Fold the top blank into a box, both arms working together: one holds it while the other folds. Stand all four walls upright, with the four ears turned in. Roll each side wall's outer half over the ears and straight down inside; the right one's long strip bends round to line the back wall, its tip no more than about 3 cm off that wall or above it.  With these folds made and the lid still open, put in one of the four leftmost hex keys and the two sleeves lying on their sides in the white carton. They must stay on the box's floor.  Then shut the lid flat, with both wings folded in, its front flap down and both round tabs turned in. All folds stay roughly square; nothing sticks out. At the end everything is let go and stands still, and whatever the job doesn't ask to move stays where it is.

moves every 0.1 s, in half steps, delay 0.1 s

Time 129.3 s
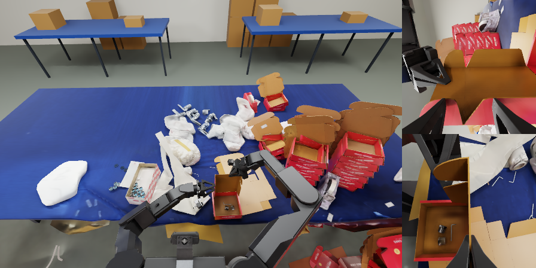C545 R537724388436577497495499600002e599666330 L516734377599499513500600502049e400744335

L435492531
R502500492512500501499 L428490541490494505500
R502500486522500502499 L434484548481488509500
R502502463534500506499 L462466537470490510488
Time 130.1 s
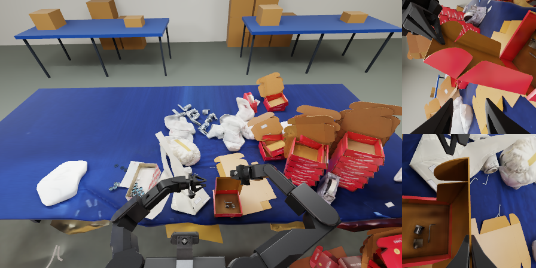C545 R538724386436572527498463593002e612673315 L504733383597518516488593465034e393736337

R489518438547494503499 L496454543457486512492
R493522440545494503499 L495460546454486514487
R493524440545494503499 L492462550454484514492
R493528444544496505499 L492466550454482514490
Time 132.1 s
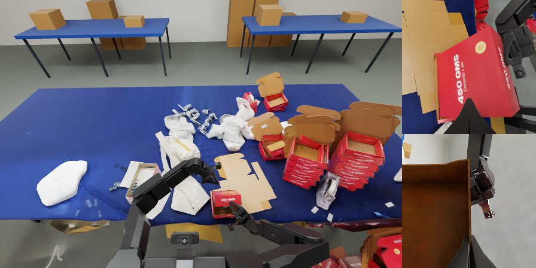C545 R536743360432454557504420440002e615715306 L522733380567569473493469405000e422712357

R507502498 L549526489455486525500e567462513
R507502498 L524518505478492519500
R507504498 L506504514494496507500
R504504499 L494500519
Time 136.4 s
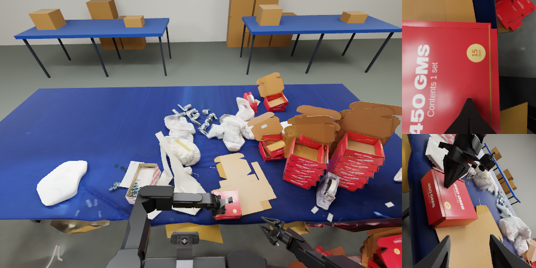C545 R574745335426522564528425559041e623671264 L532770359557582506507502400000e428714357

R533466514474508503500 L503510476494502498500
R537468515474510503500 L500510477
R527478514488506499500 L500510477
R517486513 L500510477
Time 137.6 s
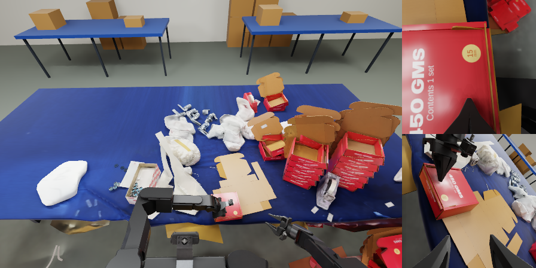C545 R581740337430534563535440572041e620664256 L533771355558581504506500400000e428717356

L498504499
hold
L492466500
L484428499
L468402503503500497514
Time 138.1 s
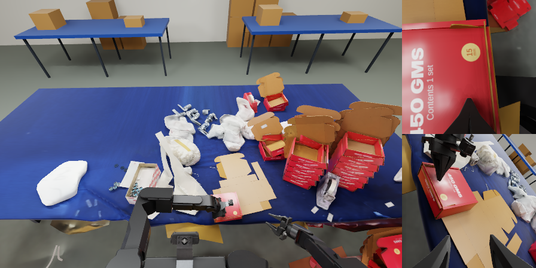C545 R581740337430534563535440572041e620664256 L531771354556583502506499400000e427716356

L463384514507500492510
L438398505504502493529e420466496
L421412500506502493520e404478485
L411418499505500491533
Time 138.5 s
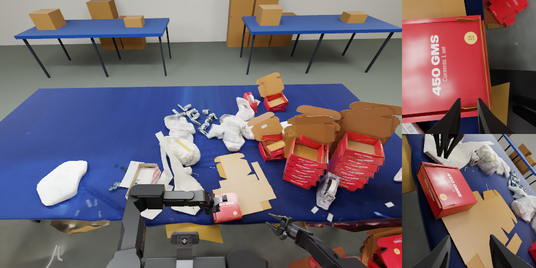C545 R581740337430534563535440572041e620664256 L520757355555584503506499400023e416709356

L412420495502502492522
L450436500506502493513
L490452507508500494500
L512470501506502495500
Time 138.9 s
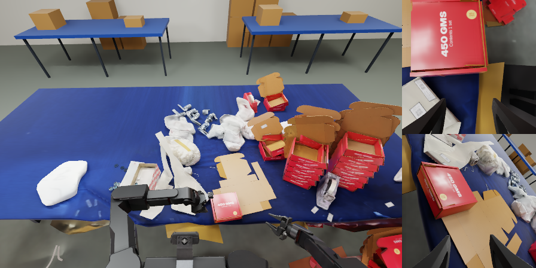C545 R581740337430534563535440572041e620664256 L504749354555583503507498400049e399706352

L515472498504504493500
L515472500504504493500
L512472501504502495500
L510476501
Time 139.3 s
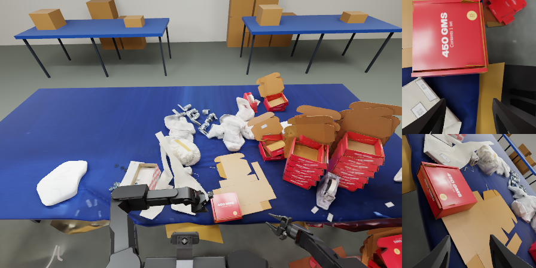C545 R581740337430534563535440572041e620664256 L504748354556583503507499400049e399706352

L508484500
L502494501
hold
hold
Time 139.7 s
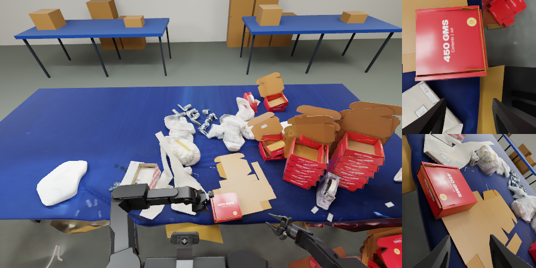C545 R581740337430534563535440572041e620664256 L505746354557582504506500400049e400705352

hold
hold
hold
hold
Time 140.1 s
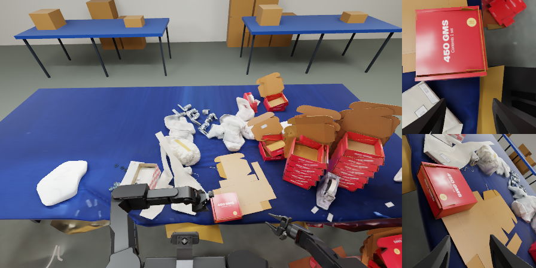C545 R581740337430534563535440572041e620664256 L505746354557582504506500400049e400705352

hold
hold
hold
hold
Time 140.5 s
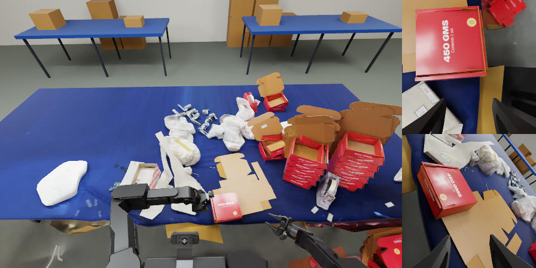C545 R581740337430534563535440572041e620664256 L505746354557582504506500400049e400705352

hold
hold
hold
hold
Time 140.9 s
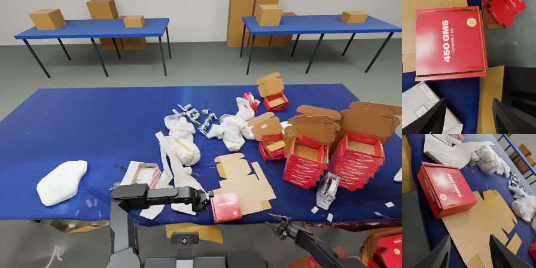C545 R581740337430534563535440572041e620664256 L505746354557582504506500400049e400705352

done
